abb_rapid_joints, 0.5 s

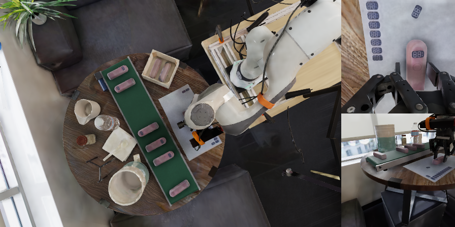R joints 4 -20 10 -146 3 126 102, 408 98 23, 0 0 -100, 100 1 0, 45. Camera 510 96 963, -3 -7 -100, -89 45 0
MoveAbsJ [3.6,-19.7,10.0,-145.7,3.2,126.3,101.6], vmax, fine, tool0;
g_MoveTo 44.5;

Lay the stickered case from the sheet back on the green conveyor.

MoveAbsJ [3.3,-19.1,10.1,-145.5,2.9,126.7,100.6], vmax, fine, tool0;
g_MoveTo 43.7;
